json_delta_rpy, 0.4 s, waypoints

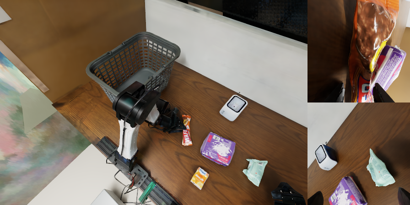R 244 -243 210, 86 1 -51, -35 -71 -61, 75. L 318 156 23, 42 -77 -48, 29 -39 87, 31. Camera -30 69 755, 44 36 -83, 63 -78 0

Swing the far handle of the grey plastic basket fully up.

{"right": {"position": {"x": 0.1, "y": -0.1, "z": -0.2}}, "left": {"position": {"x": 32.0, "y": 12.2, "z": 67.7}, "rotation": {"roll": 14.5, "pitch": -4.6, "yaw": -1.4}}}
